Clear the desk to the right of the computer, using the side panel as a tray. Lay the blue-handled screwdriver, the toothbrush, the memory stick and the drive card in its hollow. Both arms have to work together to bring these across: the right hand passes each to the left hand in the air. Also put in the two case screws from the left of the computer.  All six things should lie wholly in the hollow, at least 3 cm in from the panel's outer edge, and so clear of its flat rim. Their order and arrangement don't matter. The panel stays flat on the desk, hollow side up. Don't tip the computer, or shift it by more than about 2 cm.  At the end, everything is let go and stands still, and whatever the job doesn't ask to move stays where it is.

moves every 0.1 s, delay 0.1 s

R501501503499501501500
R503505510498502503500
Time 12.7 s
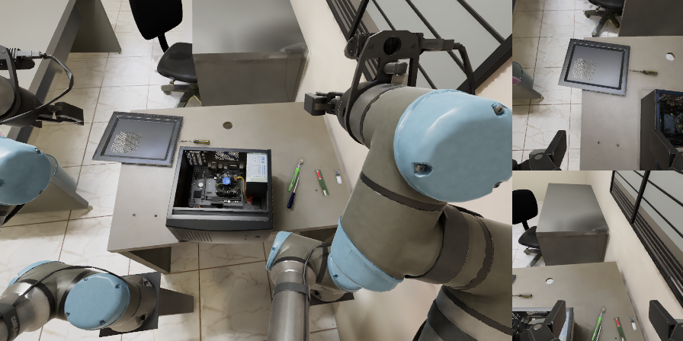C560 R545582339509558581599490497087 L391622346494589545599499514088

R507511522496505507500
R511518534493508511500
R514525544491512515500
R517533552489515517500
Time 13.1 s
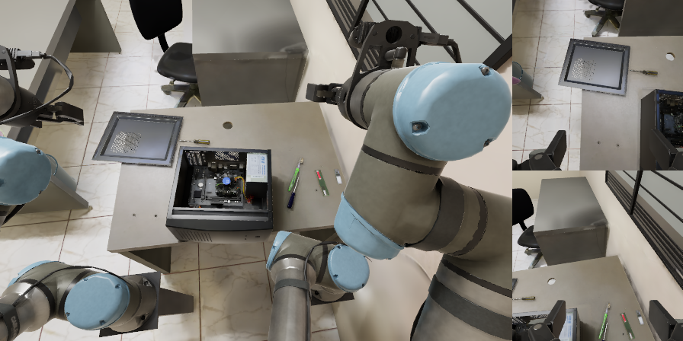C560 R547586348508564577599499490087 L391622346494589545599499514088

R519541557487517518500
R520550561485519519500
R520558562484521519500
R519565561484524519500
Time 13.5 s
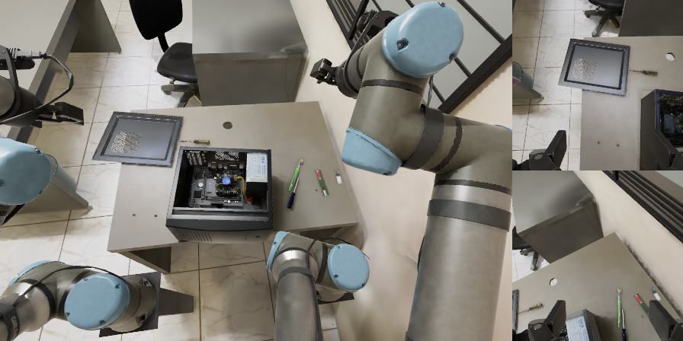C560 R554602369507578562592518466087 L391622346494589545599499514088

R518574558483526518500
R517580553482527517500
R516585548482527515500
R514587541482527514500
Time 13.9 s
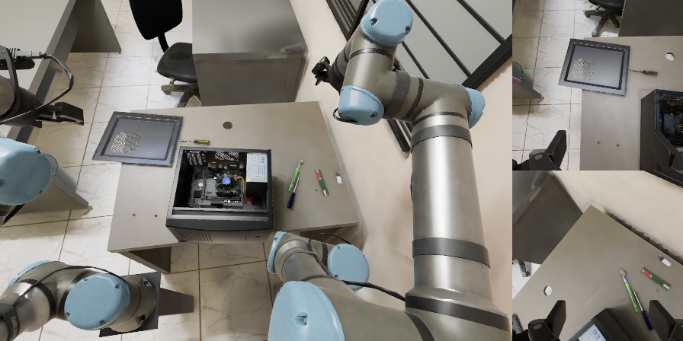C560 R561633392505592538567525430087 L391622346494589545599499514088

R512587534483527511500
R510585526483526509500
R508581520484524507500
R505574513485521506500
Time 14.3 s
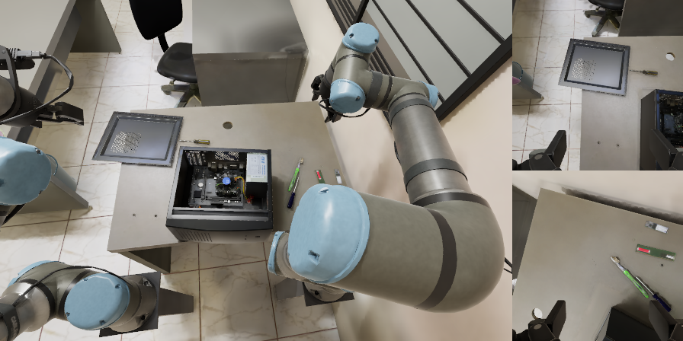C560 R564664403502599516537514408087 L391622346494589545599499514088

R504564509488518504500
R503553505490515502500
R502540502492512501500
R500525500495507501500
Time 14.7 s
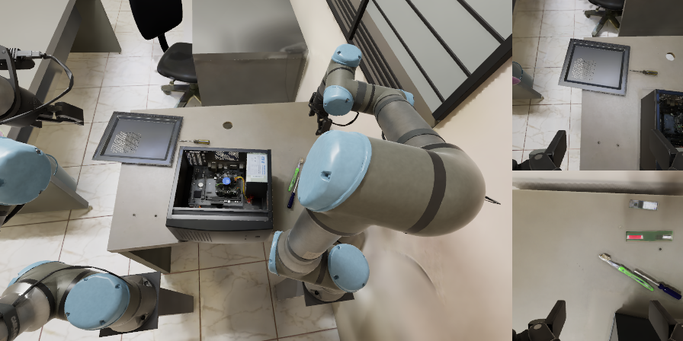C560 R566685405500600502517502401087 L391622346494589545599499514088

R500511500498503500500
R500503501
hold
hold
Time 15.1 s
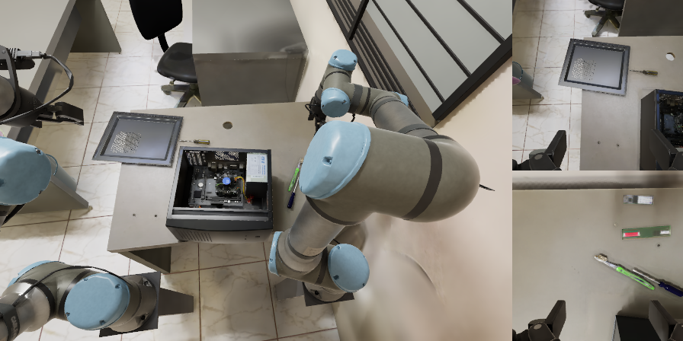C560 R566687405500600500514500401087 L391622346494589545599499514088

hold
L500504503500499499500
L500515510498495498500
L500533519497490496500
L499552527495484493500
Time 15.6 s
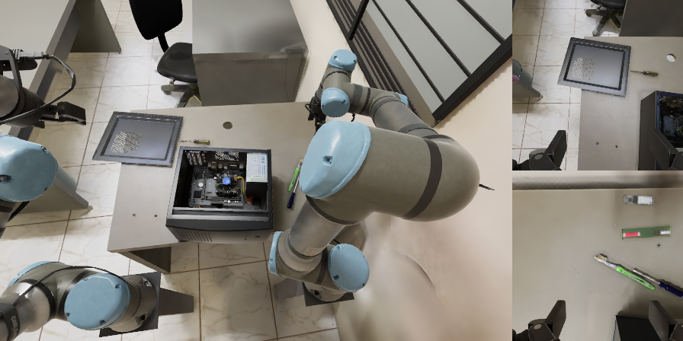C560 R566687405500600500514500401087 L391625348494589544598498518088

L496569531494479491500
L494584531492475490500
L491597525491471490500
L488606516490469490500
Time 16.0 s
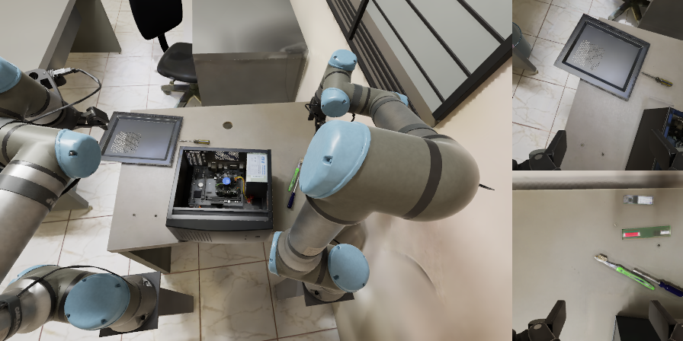C560 R566687406500600500514500401087 L389655360493594533587489549088

L484611504490467489500
L483613491490466490500
L483610479490465491500
L485603468490465492500
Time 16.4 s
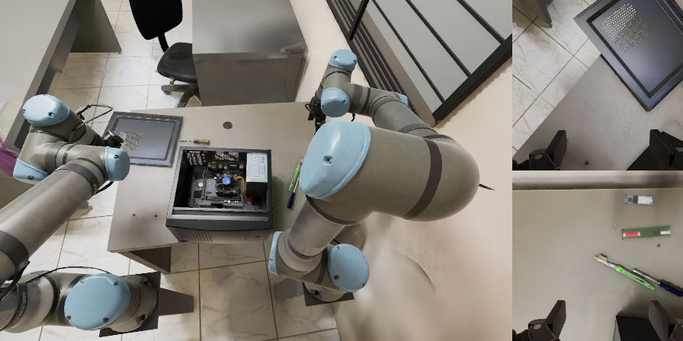C560 R566687406500600500514500401087 L383697359494598518556488582088

L486592460490467493500
L489580455491470494500
L492566455492474495500
L494552459493478496500
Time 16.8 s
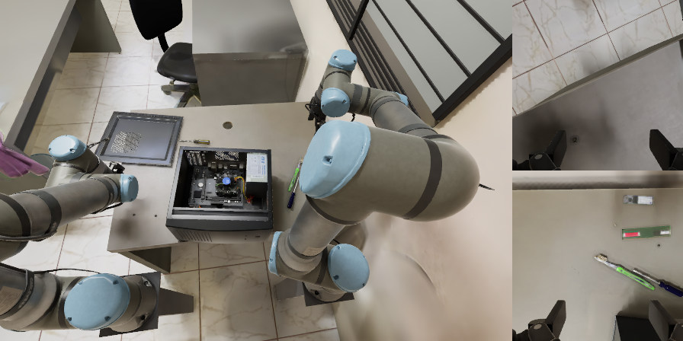C560 R566687406500600500514500401087 L380724345497600507523494597088

L496537468494483497500
L498522480496490499500
L500509491499496500500
L500502497
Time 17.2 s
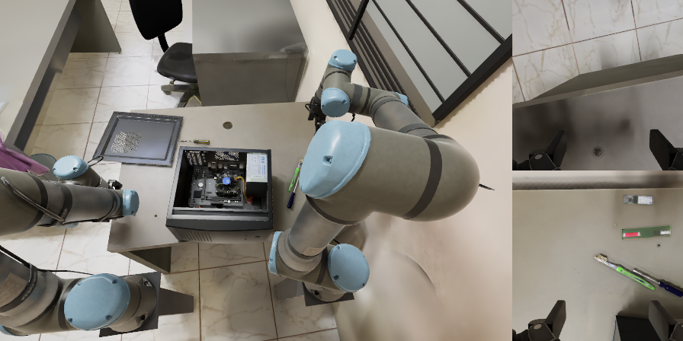C560 R566687406500600500514500401087 L378737334500600500503500600088

hold
hold
hold
L500504500500500500460
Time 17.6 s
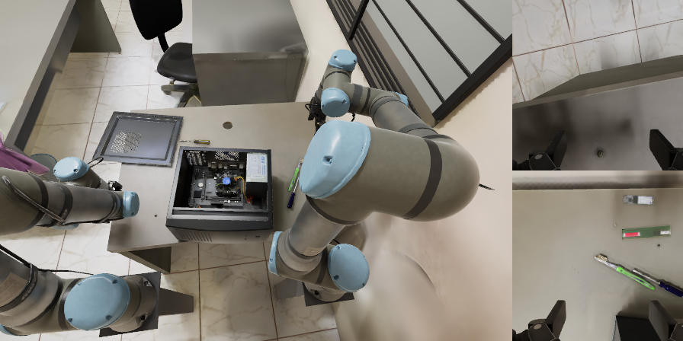C560 R566687406500600500514500401087 L378737334500600500503500600088

L500507500500500500460
L500508500500500500460
L500507500500500500460
L500507500499500500471
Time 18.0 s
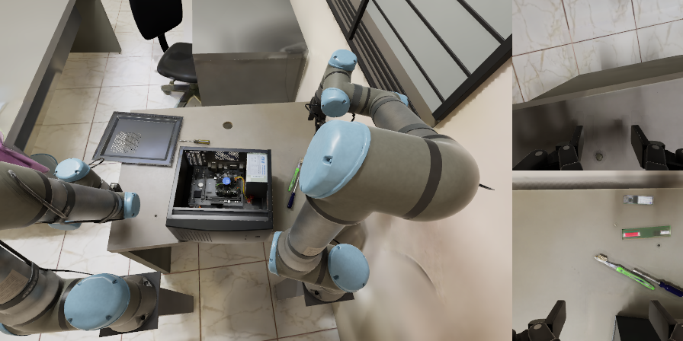C560 R566687406500600500514500401087 L378739334500600501503499600051

L500507499499500500478
L500506500500500500491
L500503500
L500503499
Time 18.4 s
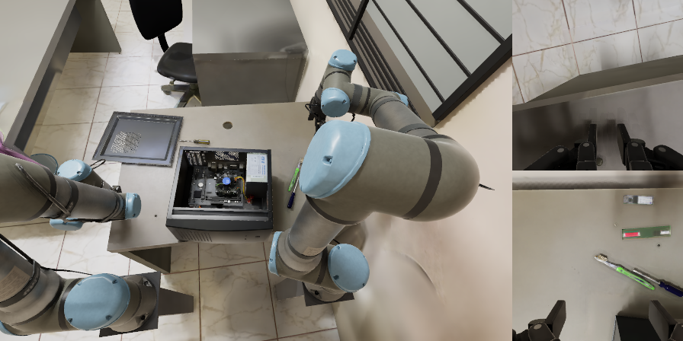C560 R566687406500600500514500401087 L378741334500600500503500600025

L500504499
L500505500
L500504500
L500503500
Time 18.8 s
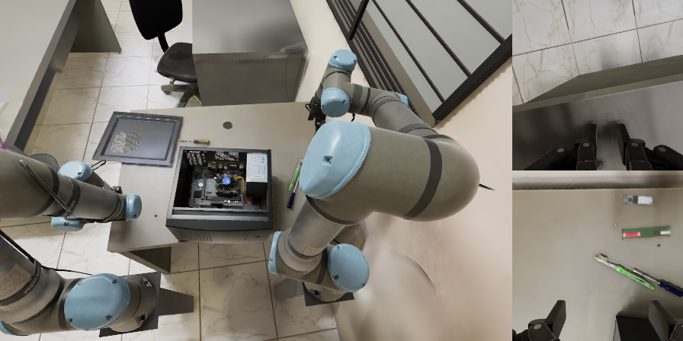C560 R566687406500600500514500401087 L378743334500600500503500600025

L500503500
L500503500
L500503499
L500503499
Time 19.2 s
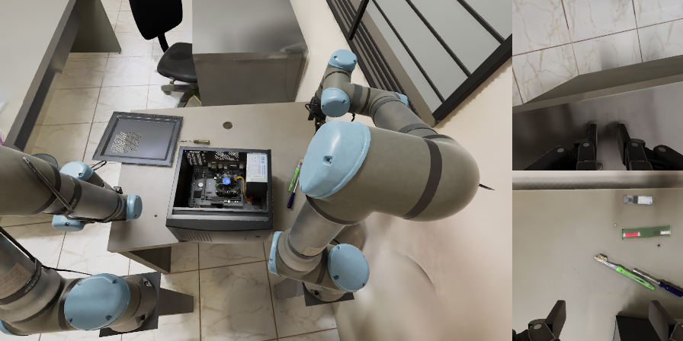C560 R566687406500600500514500401087 L378743334500600500503500600025

L500503499
L500503500
L500503500
L500503500
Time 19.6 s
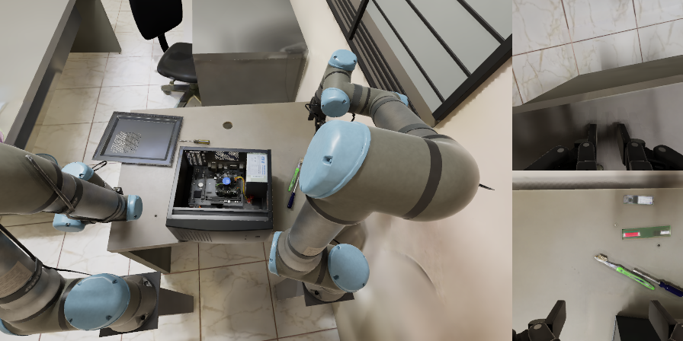C560 R566687406500600500514500401087 L378744334500600500503500600025

L500503500
L500503500
L500502500
hold
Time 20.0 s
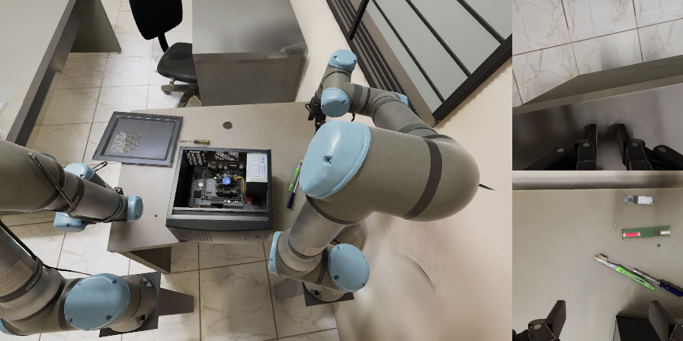C560 R566687406500600500514500401087 L378745334500600500503500600025

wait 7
L500501500
hold
hold
hold
hold
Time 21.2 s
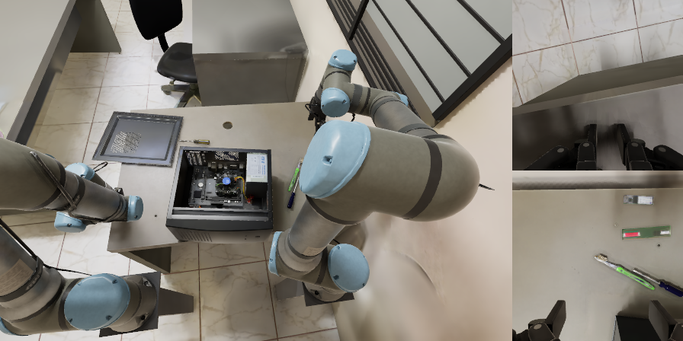C560 R566687406500600500514500401087 L378746334500600500503500600025

hold
hold
hold
hold
hold
L500501500
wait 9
L500495500
L500489500
L500483500
L500482501
L500488501
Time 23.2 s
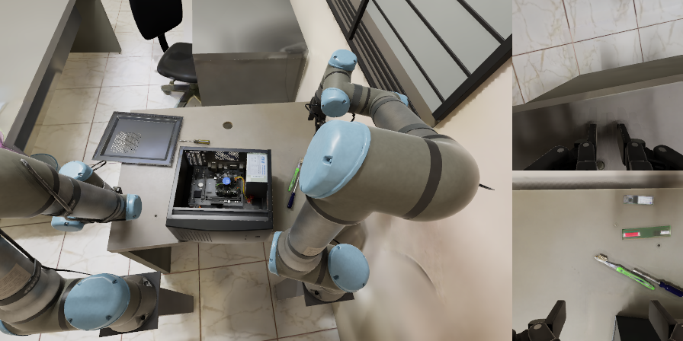C560 R566687406500600500514500401087 L378741334500600500503500600025

L500495502
hold
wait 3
L514496498
L538491492
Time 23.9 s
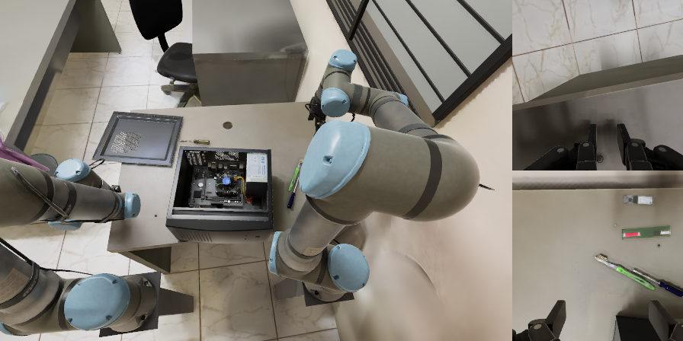C560 R566687406500600500514500401087 L379740334500600500503500600025

L546489488
L529493492
L508498497
hold
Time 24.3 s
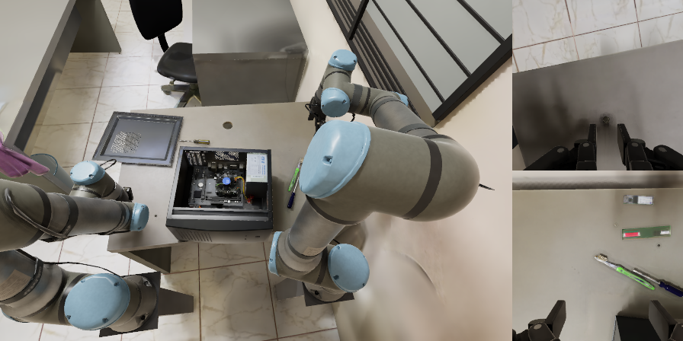C560 R566687406500600500514500401087 L391737331500600500503500600025

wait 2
L500506500
L499512500
L499510499
L498510499
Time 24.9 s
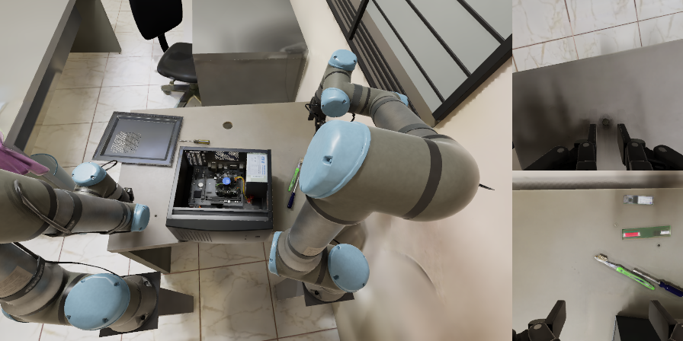C560 R566687406500600500514500401087 L391739332500600500503500600025

L499511500
L499511500
L499508499
L499507499
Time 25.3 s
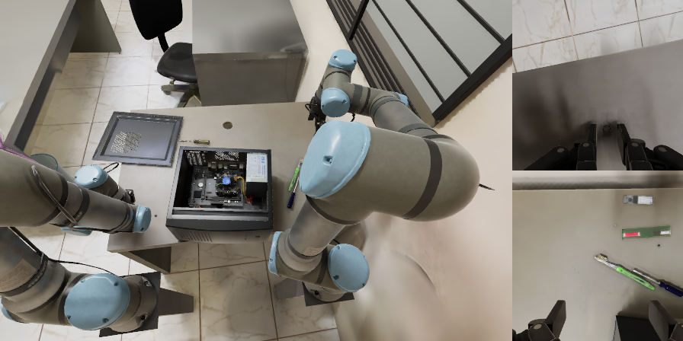C560 R566687406500600500514500401087 L390743332500600500503500600025

L500507499
L500505500
L500503500
L500502500
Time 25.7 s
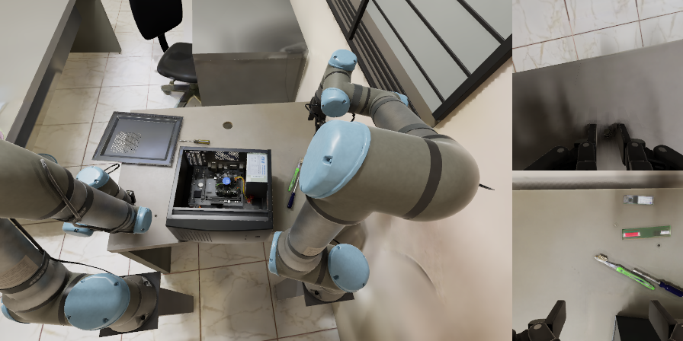C560 R566687406500600500514500401087 L390745331500600500503500600025

L500501500500500500475
L500501500500500500475
L500501500500500500476
L500500500500500500492
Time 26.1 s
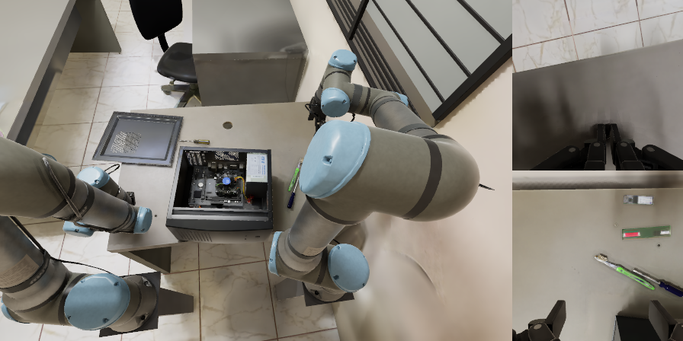C560 R566687406500600500514500401087 L390745332500600500503500600008

L500499499499500500493
L500499499500500500493
L500495500500500500493
L500492501
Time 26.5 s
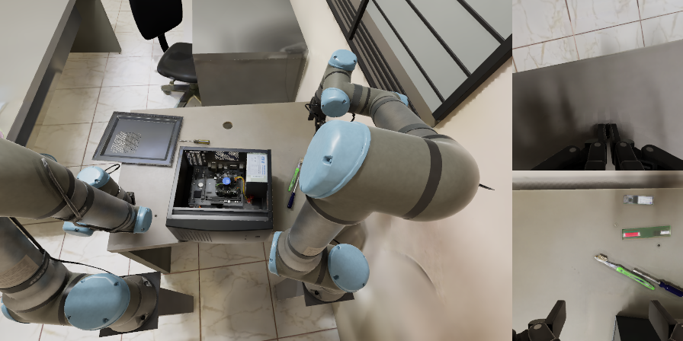C560 R566687406500600500514500401087 L390745331500600500503500600007

L500487500
L500485500
L500487501
L500487501
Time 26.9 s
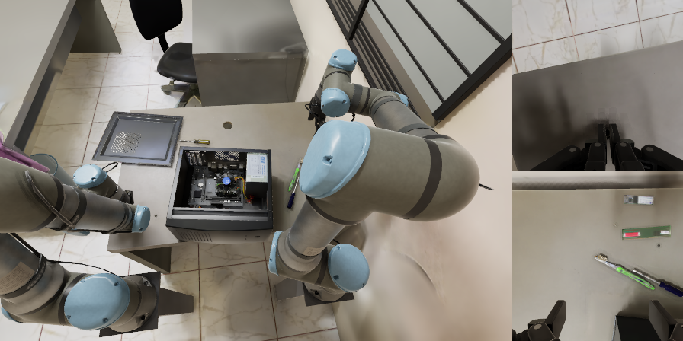C560 R566687406500600500514500401087 L390741331500600500503500600007

L500486501
L500487501
L500493501
hold
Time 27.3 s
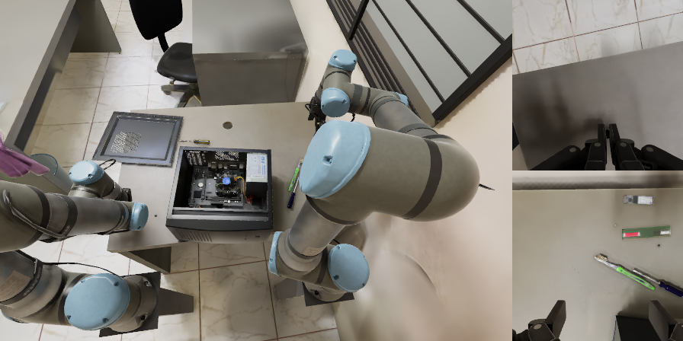C560 R566687406500600500514500401087 L390736331500600500503500600007

hold
hold
L500499506
L502498522
L504498545
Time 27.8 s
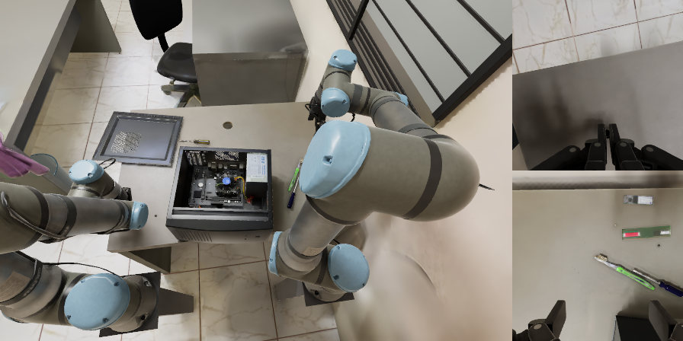C560 R566687406500600500514500401087 L390736334500600500503500600007

L507498566
L509499582
L511499591
L512501596
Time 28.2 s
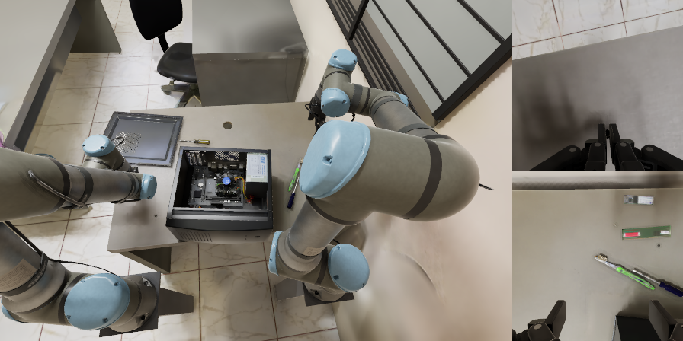C560 R566687406500600500514500401087 L393735358500600500503500600007

L512502595
L512503590
L511504580
L511505567
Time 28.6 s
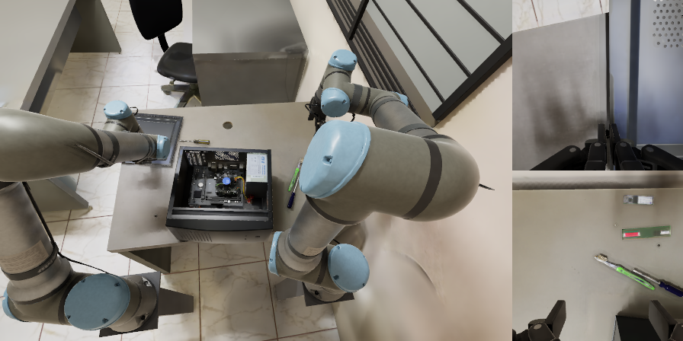C560 R566687406500600500514500401087 L396735393500600500503500600007

L508505551
L506504530
L502502512
L501502502
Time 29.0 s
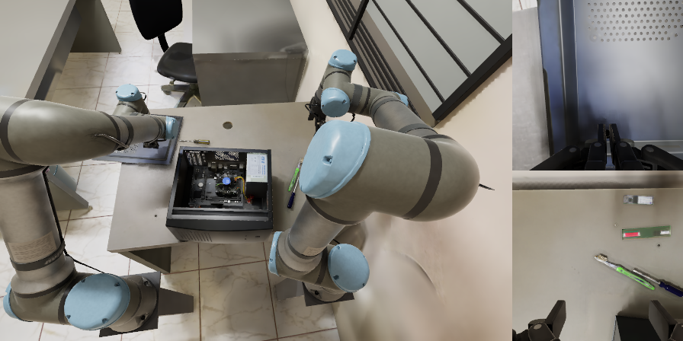C560 R566687406500600500514500401087 L399736410500600500503500600007

hold
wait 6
L500505500
L500510500
L500514500
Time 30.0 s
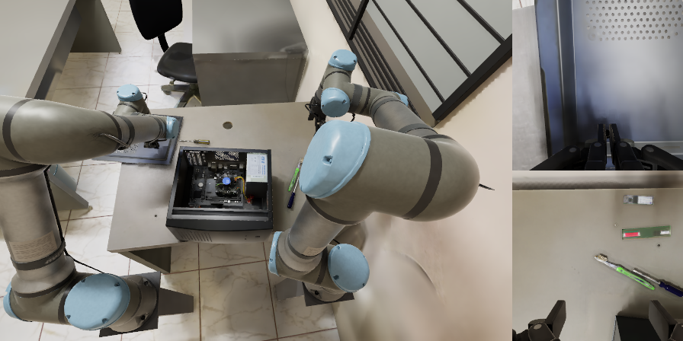C560 R566687406500600500514500401087 L399738410500600500503500600007

L500514499
L500510499
L500508499
L500508500
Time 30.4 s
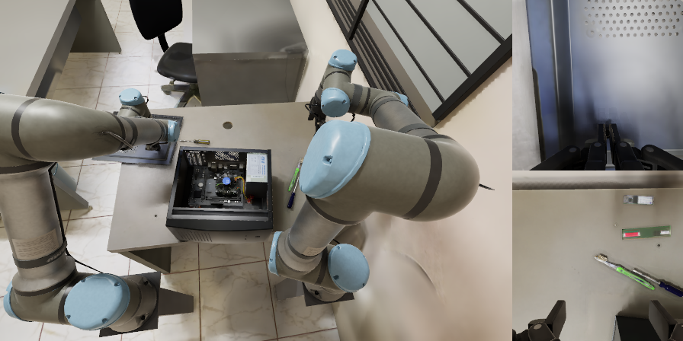C560 R566687406500600500514500401087 L399742410500600500503500600007

L500507500500499500518
L500505500500499500518
L500502500500499500518
L500501500500500500508
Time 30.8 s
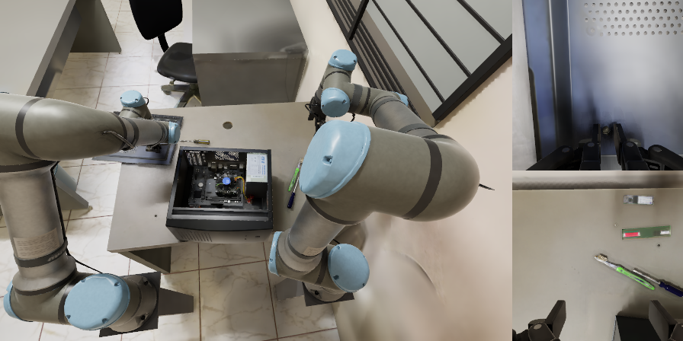C560 R566687406500600500514500401087 L399744410500600500503500600025

L500495500
L500490500
L500484500
L500482501
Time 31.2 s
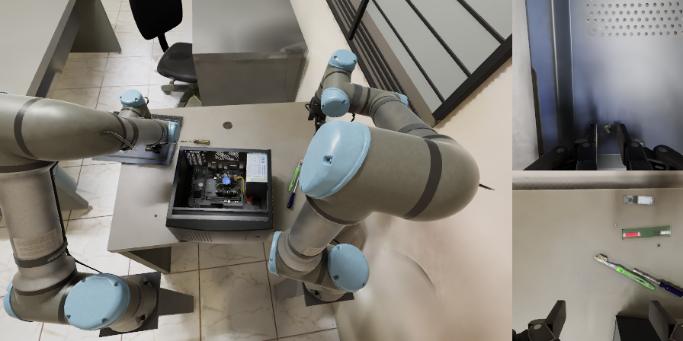C560 R566687406500600500514500401087 L399743410500600500503500600025

L500486501
L500486501
L500485501
L500486501
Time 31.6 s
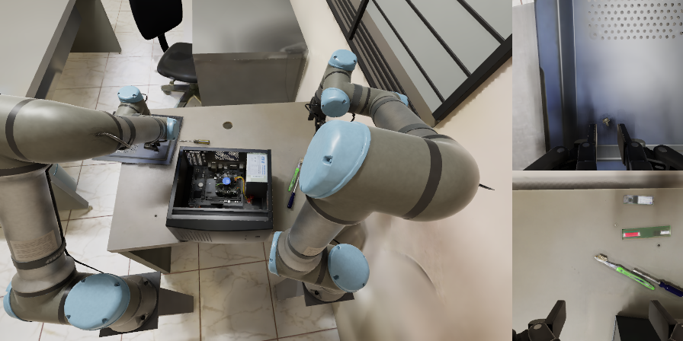C560 R566687406500600500514500401087 L399737410500600500503500600025

L500492501
L500497501
L500498501
L500498501
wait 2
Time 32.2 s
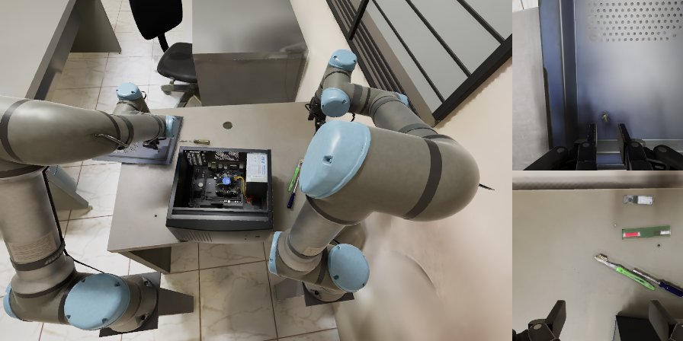C560 R566687406500600500514500401087 L399735410500600500503500600025

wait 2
L502500496
L507500487
L514500471
L520500456
L523499443
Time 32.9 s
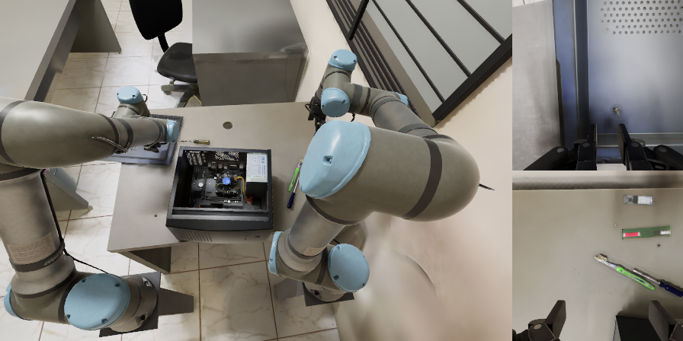C560 R566687406500600500514500401087 L402735404500600500503500600025

L523500433
L521501423
L518502417
L514502414
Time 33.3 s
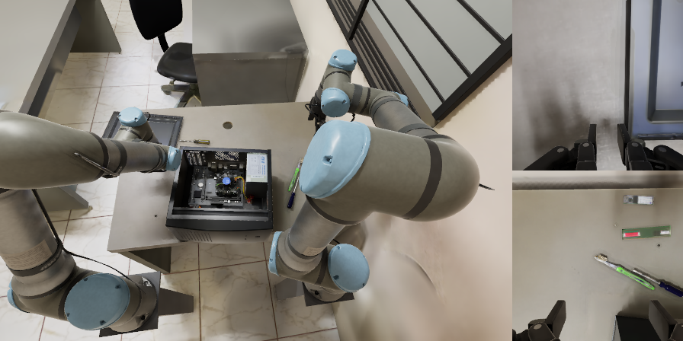C560 R566687406500600500514500401087 L410735378500600500503500600025

L509502415
L503503418
L499504426
L497504438
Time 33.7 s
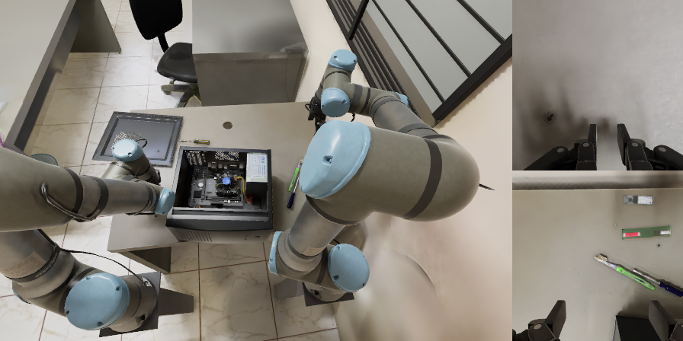C560 R566687406500600500514500401087 L413736344500600500503500600025

L497503453
L497502470
L499501487
L500500496
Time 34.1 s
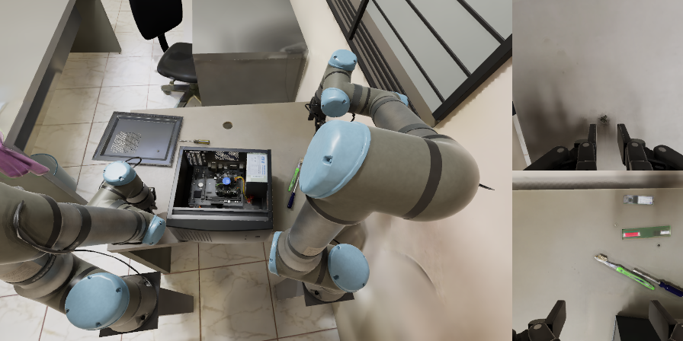C560 R566687406500600500514500401087 L412737332500600500503500600025

hold
hold
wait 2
L499507500
L498513501
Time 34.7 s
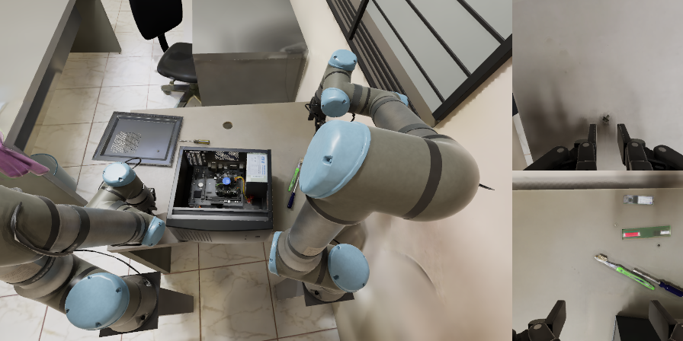C560 R566687406500600500514500401087 L413737331500600500503500600025

L498511501
L498510500
L498511500
L498511500
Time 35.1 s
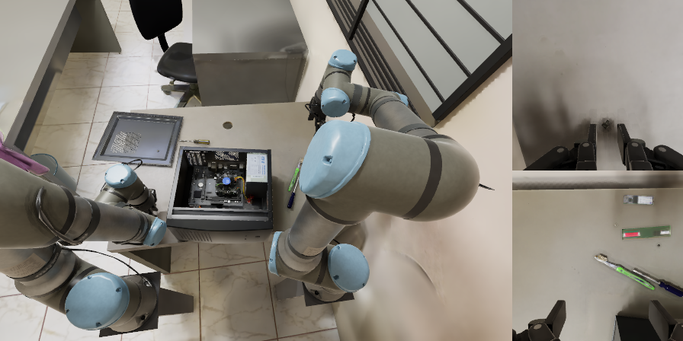C560 R566687406500600500514500401087 L412742332500600500503500600025

L499508499
L500507499
L500507499
L500506500
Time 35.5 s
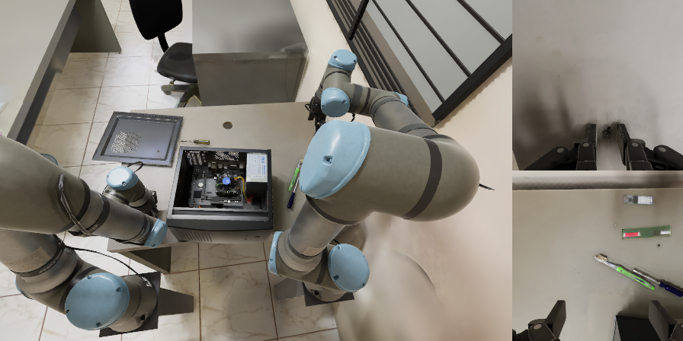C560 R566687406500600500514500401087 L412744332500600500503500600025

L500503500
L500503500
L500501500500500500475
L500501500500501500475
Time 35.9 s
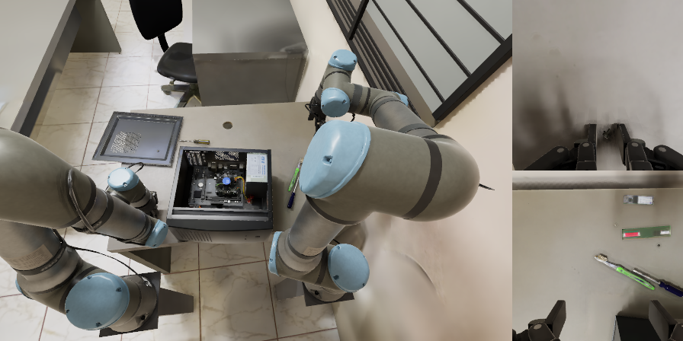C560 R566687406500600500514500401087 L412745332500600500503500600025

L500500500500501500476
L500500500500501500492
L500500500500500500493
L500500500500500500493
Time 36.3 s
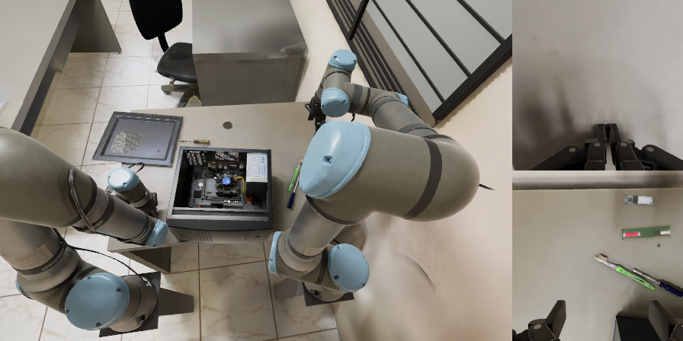C560 R566687406500600500514500401087 L412745332500600500503500600008

L500496500
L500492500
L500487500
L500485501
L500487501
